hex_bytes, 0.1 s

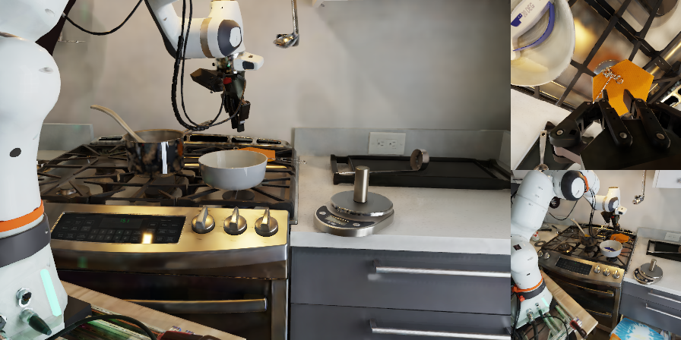R -53 251 1231, 8 98 17, -49 -11 86, 32. Camera 414, 0 30 95, 100 1 0

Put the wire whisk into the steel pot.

7A17F58318587D58C5A40
